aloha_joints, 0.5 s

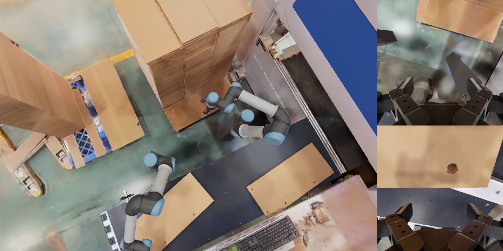R joints -345 -46 78 -139 -103 -145, 685 -859 64, 11 -35 -93, 96 29 0, 85. L joints -205 -116 117 -89 -91 18, -166 169 286, 3 3 -100, -31 95 3, 85. Camera 196 -194 1941, -18 8 -98, 42 91 0
[-3.576, -2.019, 2.044, -1.558, -1.585, 0.311, 1.00, -6.020, -0.808, 1.364, -2.433, -1.794, -2.535, 1.00]

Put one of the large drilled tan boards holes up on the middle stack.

[-3.576, -2.019, 2.044, -1.558, -1.585, 0.311, 1.00, -6.010, -0.788, 1.406, -2.492, -1.796, -2.526, 1.00]
